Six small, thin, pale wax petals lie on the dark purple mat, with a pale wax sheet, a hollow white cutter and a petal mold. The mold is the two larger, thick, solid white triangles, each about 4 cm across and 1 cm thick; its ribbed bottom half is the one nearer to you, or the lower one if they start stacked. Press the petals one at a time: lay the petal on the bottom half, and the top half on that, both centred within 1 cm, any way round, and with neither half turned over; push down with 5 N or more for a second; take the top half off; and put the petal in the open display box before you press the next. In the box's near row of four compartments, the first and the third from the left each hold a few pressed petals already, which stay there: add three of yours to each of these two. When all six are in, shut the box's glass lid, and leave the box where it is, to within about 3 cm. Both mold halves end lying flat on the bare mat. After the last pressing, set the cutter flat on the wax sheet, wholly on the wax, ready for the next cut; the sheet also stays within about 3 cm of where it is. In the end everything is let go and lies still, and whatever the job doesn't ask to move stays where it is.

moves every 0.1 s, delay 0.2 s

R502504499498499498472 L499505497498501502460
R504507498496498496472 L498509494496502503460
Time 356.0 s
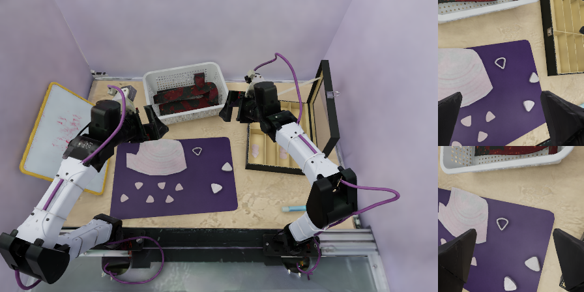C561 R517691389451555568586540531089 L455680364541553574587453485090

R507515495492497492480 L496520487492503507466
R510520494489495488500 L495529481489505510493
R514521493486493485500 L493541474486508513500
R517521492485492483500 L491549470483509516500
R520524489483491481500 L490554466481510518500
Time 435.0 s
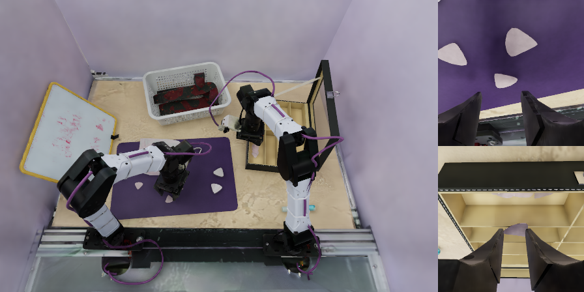C561 R546728381501600499509501600026 L463742328499600499595500469044

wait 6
R500508499 L501505499
R500514499 L502510498500501498500
R500520498 L501512498
R500523499 L500514498
R500523500 L501510499
R499522502 L501507501
R499523501 L501504501
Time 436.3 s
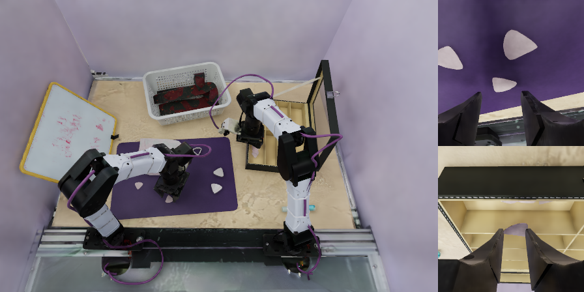C561 R547732380501600498509502600026 L464744328500600498595499469044

R499522501 L500503500
R500519500 L499503499
R500518500 L499503499
R500518500 L499503499
R500518498 L499502500
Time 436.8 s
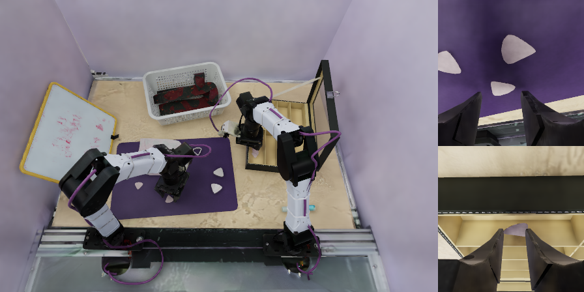C561 R546736381501600500509500600026 L464745328501600499595499469044

R501517497497500499500
R501515497497500499500 L500504500
R501515497497500499500 L500506500
R501515496497500499500 L499509500
R501515496496500499500 L500506500
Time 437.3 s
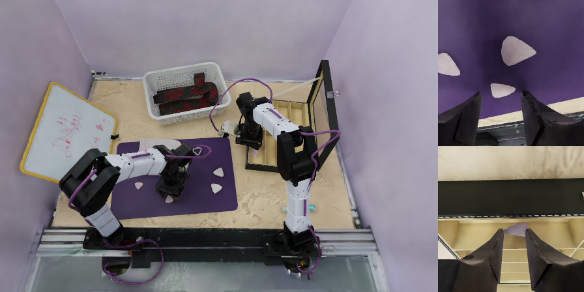C561 R546737381500600501509499600026 L464746328501600499595498468044

R501514496496500499500 L500503501
R501511497497500499500 L500503501
R500507498 L500503501
L500503501
L500503501
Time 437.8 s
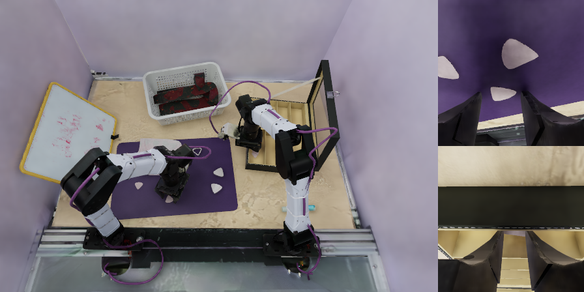C561 R546740381501600499509501600026 L464747328501600498595499468044

L500503501
L500503501
L500503501
R500499500500500500514 L500503501500500500494
R500499500500500500508 L500503501500500500494
R500499500500500500506 L501503501500500500488
L502503500500499499488
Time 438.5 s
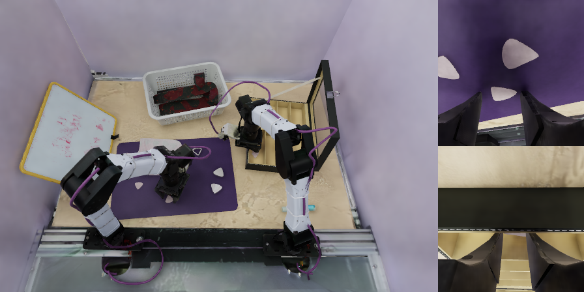C561 R546740381501600499509501600032 L463747328501600499595499468041

L502503500500499499488
L502503500500499500488
L502503500500499500488
L501503500499499500488
L501503500499499500494
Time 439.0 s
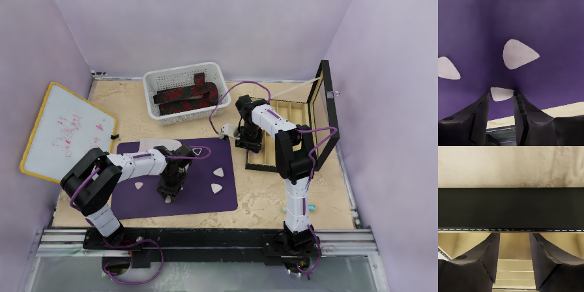C561 R546740381501600499509501600034 L463747328501600499595499467026

L501503500499499500494
L501503500500499500494
L501503500500499500504
R500493500 L501496500
R500486501 L501490500
R500479501 L501483500
R499473501 L501477500
R499468502 L506473502500495500500
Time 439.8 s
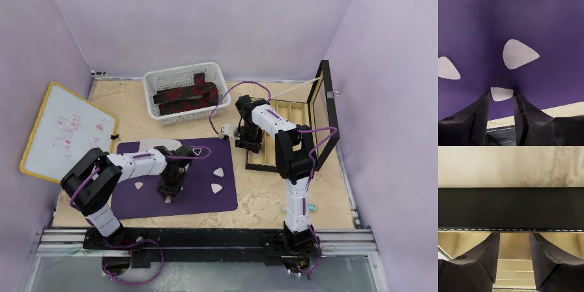C561 R546740380502600498509502600034 L463747328501600499595499467026

R500466501 L511470504501490499500
R500465500 L531470510501484499500
R500464500 L547472513501480500500
R500469500502505500500 L563476517500476500500
R500473499502510500500 L568484517499472502500
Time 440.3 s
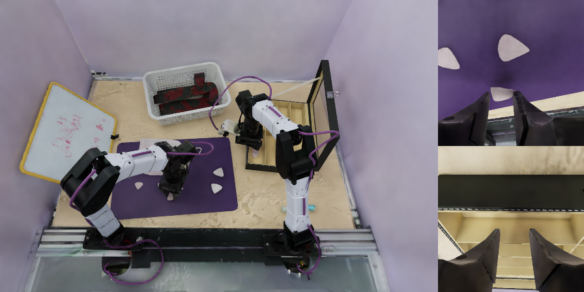C561 R546734381502600497509503600034 L468741330501600499596499474026

R499478499502517500500 L565488515498470503500
R499481499502522500500 L564487514498469503500
R497484500502525500500 L557490513498470503500
R496489499501527500500 L549493511498471504500
R495494498500529500527 L529498505498475504500
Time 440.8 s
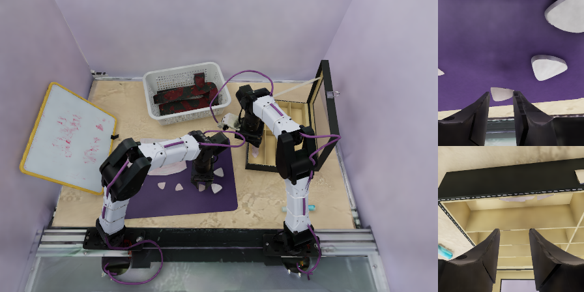C561 R545729381501600498522501597034 L496739339502600500600498500026

R494498498499530500527 L512501501498480505500
R495500498499528499520 L500497497499486504500
R495499499499526500500 L498493498499491503500
R497498499500520500500 L499492499500494502500
R498497500500516500500 L498492499500496502500
